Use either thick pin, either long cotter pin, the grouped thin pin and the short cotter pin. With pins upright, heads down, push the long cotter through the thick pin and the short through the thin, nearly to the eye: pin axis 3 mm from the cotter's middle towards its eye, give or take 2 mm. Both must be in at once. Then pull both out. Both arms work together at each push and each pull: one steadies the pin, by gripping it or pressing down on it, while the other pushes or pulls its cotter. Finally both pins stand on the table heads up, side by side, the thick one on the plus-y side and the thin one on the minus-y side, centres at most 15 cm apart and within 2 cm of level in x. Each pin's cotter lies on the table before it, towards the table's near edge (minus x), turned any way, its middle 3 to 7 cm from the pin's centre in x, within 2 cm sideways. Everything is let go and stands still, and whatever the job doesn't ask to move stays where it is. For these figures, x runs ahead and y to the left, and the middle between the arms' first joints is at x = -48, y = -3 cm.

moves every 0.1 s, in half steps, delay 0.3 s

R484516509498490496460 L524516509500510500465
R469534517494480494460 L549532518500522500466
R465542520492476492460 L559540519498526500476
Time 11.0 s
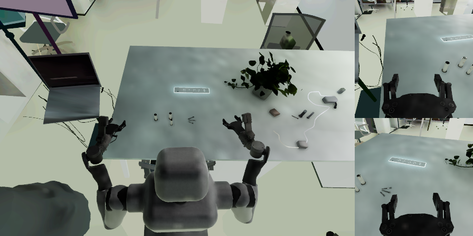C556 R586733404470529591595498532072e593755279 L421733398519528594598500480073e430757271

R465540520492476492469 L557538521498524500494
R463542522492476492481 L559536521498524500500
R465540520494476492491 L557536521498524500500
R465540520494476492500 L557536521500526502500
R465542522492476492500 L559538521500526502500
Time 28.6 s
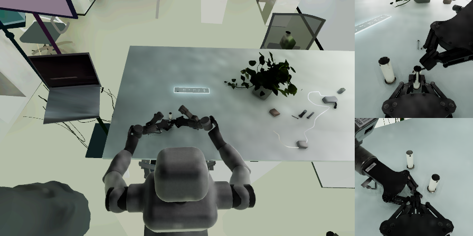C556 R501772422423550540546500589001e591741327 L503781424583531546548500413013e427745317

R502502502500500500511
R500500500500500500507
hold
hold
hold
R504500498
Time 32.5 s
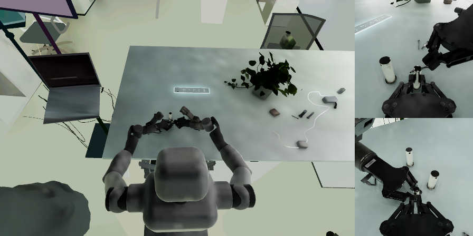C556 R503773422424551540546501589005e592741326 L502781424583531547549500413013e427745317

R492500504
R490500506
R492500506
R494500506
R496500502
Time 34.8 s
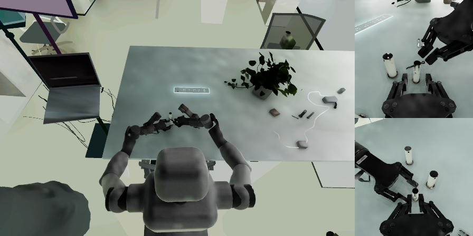C556 R505771422426556538546501589014e593739328 L496778421583532547549500413038e421744313

R551508516500496498500 L474440505
R553512516 L462448510500494500500
R559514517500496496500 L453450514500490500500
R555514516 L455456516502490500500
R555512516500496496500 L449482516502490500500
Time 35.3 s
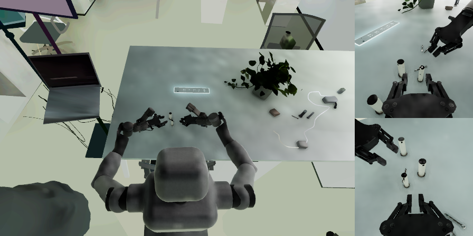C556 R517773424425556535543501590014e599735328 L488764421581532550553499415038e414742310

R561514515 L439504519500488500500
R555512518500498498500 L447512516500490500500e498504490
R551512516498498498500 L456530512500492500500e506510492
R551512514500496498500 L462546512500494498500
R551512516500496496500 L464552510498492498500
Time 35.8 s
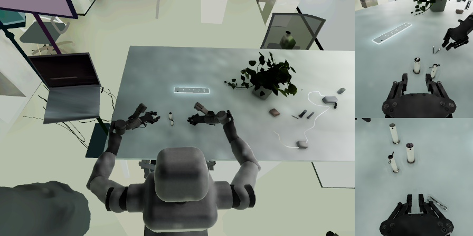C556 R530776428425558532540501592014e601732330 L475759425576532557560500420038e410740308

R532508509 L480532505
R524504509 L488528503
R522504507 L490528502
R524504507 L492530502
R516504505500498498500 L496524502500498500500
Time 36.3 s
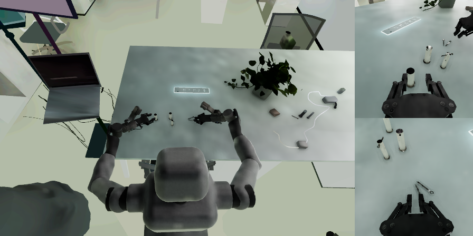C556 R540778430425560530537500593014e601729333 L467768428573531561564500423038e412741307

R514504503 L496518502
R510502504 L496516502
R510500504 L496516500
R510500504500498500500 L500514500
R508500504 L500512502
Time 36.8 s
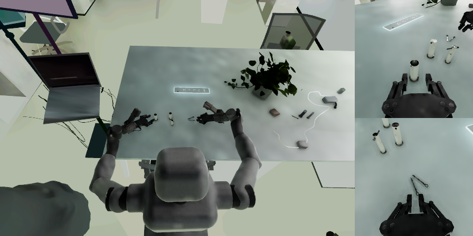C556 R545780432426560529537500593014e601727334 L465774429572531562565500424038e413742308

R508502504 L500512502
L500506502
hold
hold
hold
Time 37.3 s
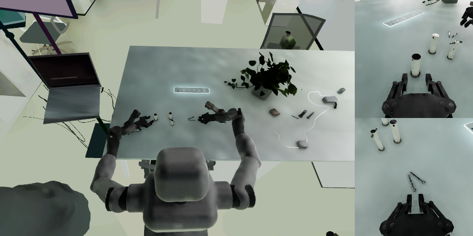C556 R547780432426560529536500593014e600726335 L464777429572531562565499424038e414742308

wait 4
R486510505 L510506508500498500500
R472522509 L519510517
R468526509500498500500 L523512519
R474522509 L517508517
R482516509 L513506513
R490512506 L513506511
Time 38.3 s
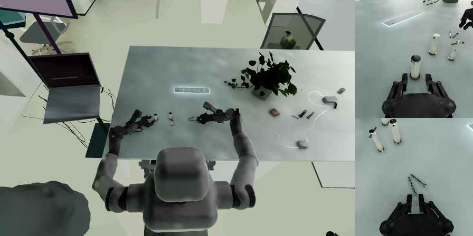C556 R543784434425560528535500594014e597727337 L467779431572531562565500424038e416743311

R498508504 L513506511
R500508502 L511506512
R500506502 L509504512
R500504502 L508504510
R500504502 L508504510
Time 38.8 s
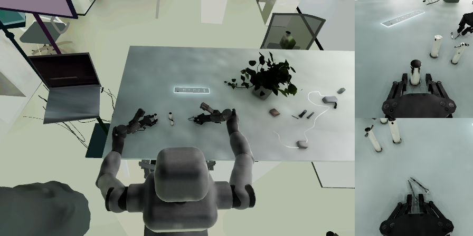C556 R540786435425560528535500594014e593727339 L471781434572531562565500424038e419743314

L506504508
R502504500 L502502504
R502506500 L498500502
R502506500
R502506500e504492504
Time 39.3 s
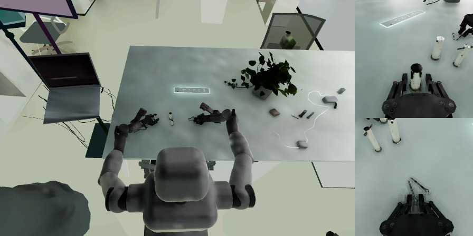C556 R540787435425560528535500594014e593726340 L473781435572531562565500424038e421743316

R502506500e504492502
R508506498
R508504500
R504504498
R502504498
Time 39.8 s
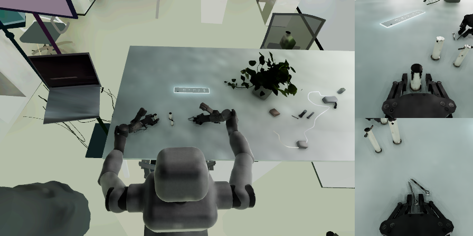C556 R540787435425560528535500594014e593726340 L473781436572531562565500424038e421743316

R502504498
R504502498
R504502498
R504502498
R502504500
R500504500
R500506500
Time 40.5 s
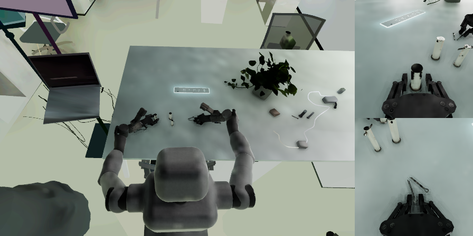C556 R540787435425560528535500594014e593726340 L473781436572531562565500424038e421743316

R500506498
R500506498
R500506498
R500506498
R500506498
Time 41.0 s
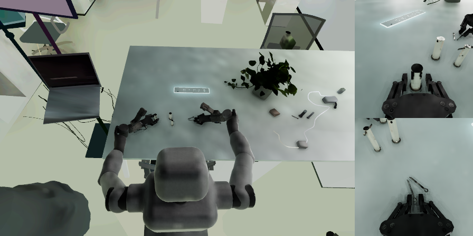C556 R541787435425560528535500594014e593726340 L472781436572531562565500424038e421743316

R500506498
R500506498
R500506498
R500506498498500498492 L500500500500500500462
R500506498498500498492 L500502500500500500462
R500504498 L500502500500500500475
R502504500 L502502500500500500482
L502502500500500500482
R500504498 L500502500500500500482
R500504498 L500502500
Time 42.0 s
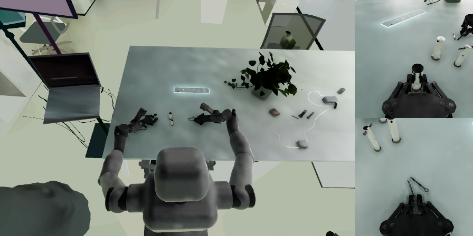C556 R541787435425560528535500594007e593726340 L472781436572531562565500424019e421743316

R500504498 L502502498
R500504498 L502502498
R500504498
R500492498 L498494496
R500480498 L496488492500496502490
R482456497 L491488488500492500490
R462436494502496502500 L491488484502492498490
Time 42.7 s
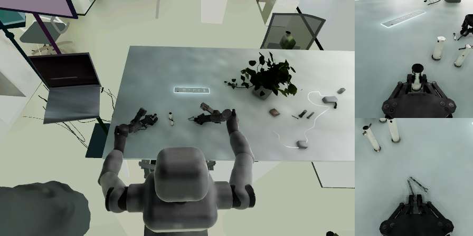C556 R541787435426561528535501594007e594725340 L472781436572531562565500424019e421743315

R452426492504494504500 L489490484502492498490
R447434488502494504500 L485492483502488500490
R439442487502494502500 L483492479500486500490
R433446485502492502500 L485494473500486498490
R456462490502494502500 L491494482502492498490
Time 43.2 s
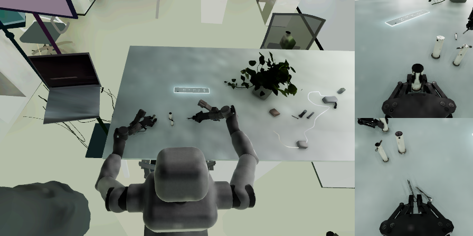C556 R534776433426562526534501594007e598725338 L469780433566531568572500430019e418745308

R449470488502494502500 L491496482502490500490
R435472485500494502500 L483494481502486500490
R419464480500492502500 L483494475500486498490
R445474486502494502500 L489496482500492498490
R445480484502494502500 L491494482502490500490
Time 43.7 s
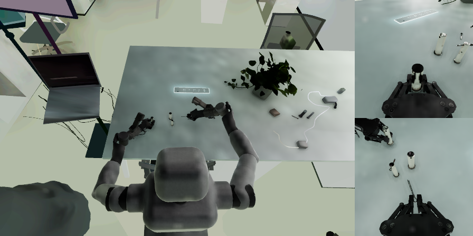C556 R524768430425562524531500595007e597725339 L466780428559531574578501438019e416748300

R435486481500494502500 L485492481502486500490
R415484474500490502500 L485494473500486498490
R443488483500492502500 L489494482500492498490
R445494484500494502500 L489496484500492500490
R435502483500494502500 L485494485502488500490
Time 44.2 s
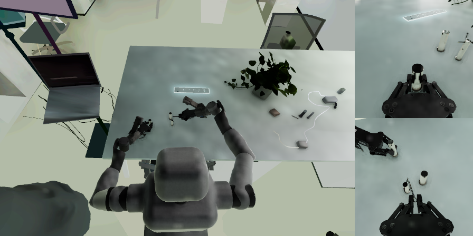C556 R508764426424562520526500597007e592725341 L462780422549532581586500448019e415749290

R419506476500490502500 L487496479502488498490
R447504482500494500500 L493496486500492498490
R455512486500496500500 L496496490500494498490
R451518486500496502500 L496494492502494500490
R447522480500494502500 L496498492
